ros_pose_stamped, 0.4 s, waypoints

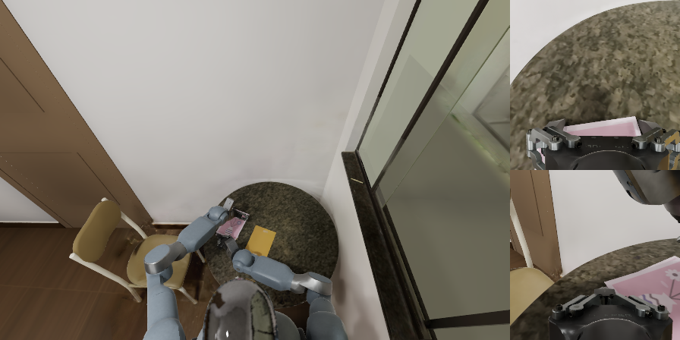R 586 171 10, 72 51 -46, 58 -82 0, 0. L 731 20 3, 51 -39 -76, -61 -79 -1, 103. Camera -45 -32 1224, 68 -3 -74, -7 -100 -2
right_pose: {position: {x: 0.5863, y: 0.1708, z: 0.0097}, orientation: {x: -0.816, y: -0.258, z: -0.493, w: 0.156}}
right_gripper: {position: 0.0000}
left_pose: {position: {x: 0.7313, y: 0.0201, z: 0.0034}, orientation: {x: 0.888, y: -0.305, z: 0.326, w: 0.108}}
left_gripper: {position: 0.1032}

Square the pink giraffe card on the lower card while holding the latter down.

right_pose: {position: {x: 0.5851, y: 0.1699, z: 0.0165}, orientation: {x: -0.817, y: -0.257, z: -0.492, w: 0.154}}
left_pose: {position: {x: 0.7319, y: 0.0265, z: 0.0037}, orientation: {x: 0.899, y: -0.275, z: 0.326, w: 0.103}}
